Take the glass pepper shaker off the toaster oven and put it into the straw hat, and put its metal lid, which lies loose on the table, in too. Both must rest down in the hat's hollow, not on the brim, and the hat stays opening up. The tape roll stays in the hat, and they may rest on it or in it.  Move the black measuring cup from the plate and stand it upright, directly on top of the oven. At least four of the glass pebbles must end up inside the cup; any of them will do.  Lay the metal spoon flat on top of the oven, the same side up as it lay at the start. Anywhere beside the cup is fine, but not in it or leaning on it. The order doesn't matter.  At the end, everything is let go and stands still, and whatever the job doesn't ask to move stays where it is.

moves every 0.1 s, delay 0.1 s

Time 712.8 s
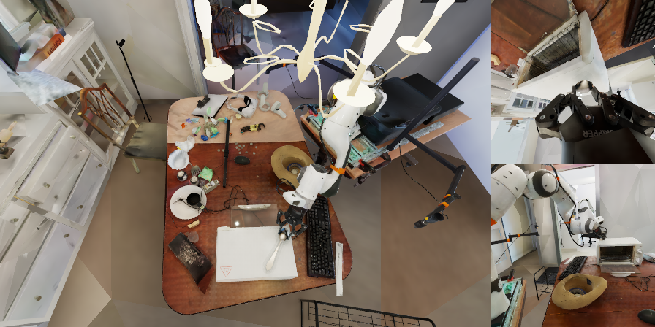C557 R543741305463573442585501448044e618648428

R493517498
R494517500
R495517501
R496517502
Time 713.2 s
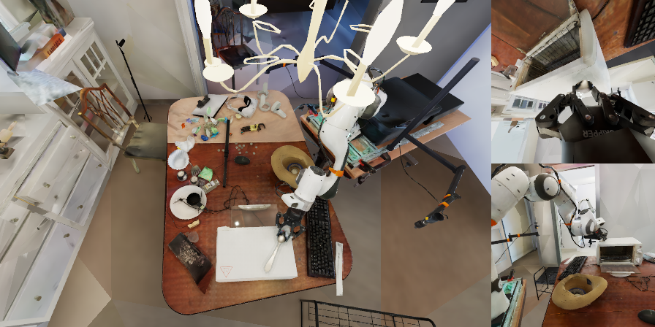C557 R543744304463572442585501447044e617650427

R496515502
R496512503
R496510503
R497509503
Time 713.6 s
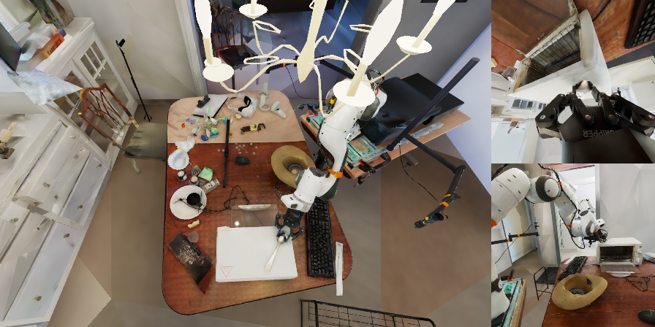C557 R542746304463572441585501448044e617652426

R497508503
R497509504
R497508503
R498506503
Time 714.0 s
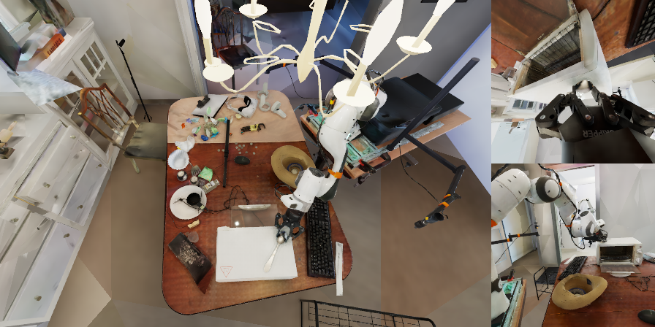C557 R542746304463572441585500447044e617652426

R499505503
R500503503
R500503502
R500503502
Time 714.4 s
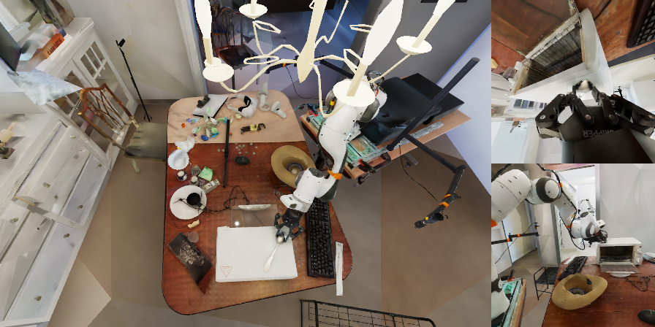C557 R542747304462571441584500446044e617653425

R500503502
R500503502
R500503502
R500503502
R500503502
R500503502
R500503502
R500503502501500500514
R500503502501500500514
